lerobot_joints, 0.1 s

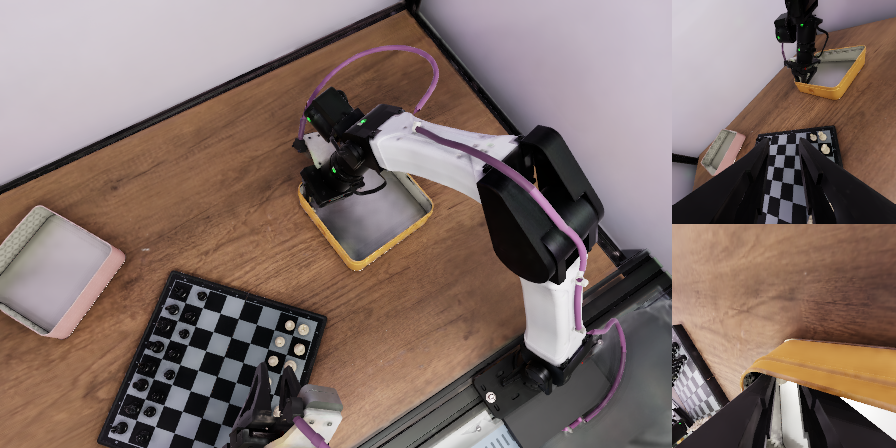R joints 12 123 87 -38 -23 15, 435 -144 26, 16 43 -89, 5 -90 -43, 20. L joints -75 61 34 -6 -45 8, 192 44 193, 84 -39 -39, -55 -67 -51, 29. Camera 152 -9 750, 29 -19 -94, -52 -86 2
{"right_j1.pos": 12.1, "right_j2.pos": 122.9, "right_j3.pos": 86.5, "right_j4.pos": -37.6, "right_j5.pos": -22.6, "right_j6.pos": 14.8, "right_grip.pos": 23, "left_j1.pos": -75.4, "left_j2.pos": 61.3, "left_j3.pos": 34.4, "left_j4.pos": -5.9, "left_j5.pos": -44.5, "left_j6.pos": 8.4, "left_grip.pos": 34}

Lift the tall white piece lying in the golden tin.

{"right_j1.pos": 12.1, "right_j2.pos": 122.8, "right_j3.pos": 86.2, "right_j4.pos": -37.2, "right_j5.pos": -22.5, "right_j6.pos": 14.9, "right_grip.pos": 23, "left_j1.pos": -75.4, "left_j2.pos": 61.3, "left_j3.pos": 34.4, "left_j4.pos": -5.9, "left_j5.pos": -44.5, "left_j6.pos": 8.4, "left_grip.pos": 35}
